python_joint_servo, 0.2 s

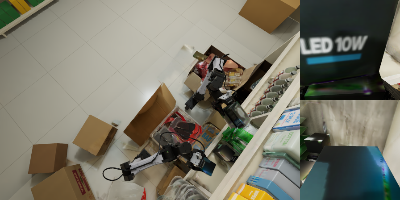R joints 65 77 78 -13 52 9, 280 -85 730, 97 20 -13, 20 -98 2, 65. L joints -72 42 72 -43 -55 -11, 186 243 762, 95 -29 -13, -30 -95 0, 60. Camera -10 -227 1640, -21 22 -95, 73 69 0
right.servo_j([1.134, 1.343, 1.358, -0.226, 0.915, 0.154])
right.gripper.move(0.065)
left.servo_j([-1.263, 0.740, 1.259, -0.743, -0.952, -0.190])
left.gripper.move(0.060)

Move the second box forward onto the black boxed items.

right.gripper.move(0.060)
left.servo_j([-1.261, 0.734, 1.251, -0.739, -0.952, -0.185])
left.gripper.move(0.055)
